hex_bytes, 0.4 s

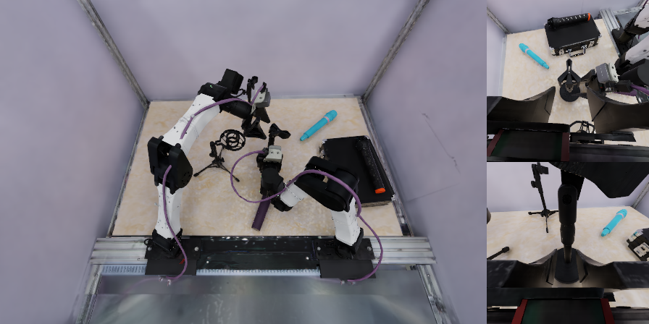R 79 771 471, 10 2 99, 99 0 -10, 39. L 57 627 490, 88 43 -18, -20 0 -98, 73. Camera 862, -3 87 49, 100 4 0

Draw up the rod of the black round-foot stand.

7FE7FE84D7FE80380B8F58038068978008008002EC
